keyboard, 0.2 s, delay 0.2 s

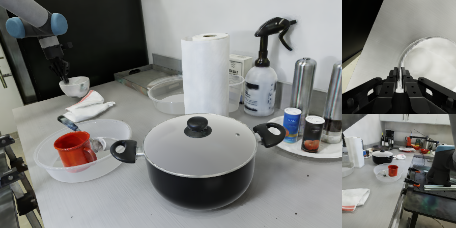R -529 299 1075, 15 98 -9, 87 -18 -45, 6. Camera 392, -4 44 90, 100 9 0

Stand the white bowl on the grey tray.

> x6
